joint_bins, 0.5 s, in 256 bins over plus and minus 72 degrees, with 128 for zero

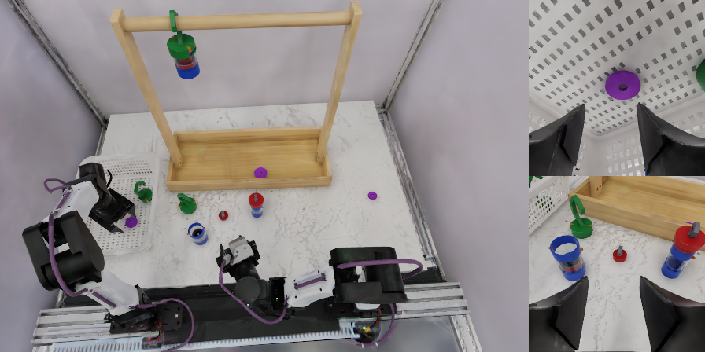R joints 87 97 35 53 65 6, 164 50 137, 92 38 -9, 38 -92 2, 53. L joints 19 100 64 -46 -7 -35, 288 405 43, 9 15 -98, 82 -58 -1, 53. Camera -105 -36 965, 50 -2 -87, -6 -100 -1

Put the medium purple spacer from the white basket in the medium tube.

128 128 128 128 128 128 160 128 128 128 128 128 129 160
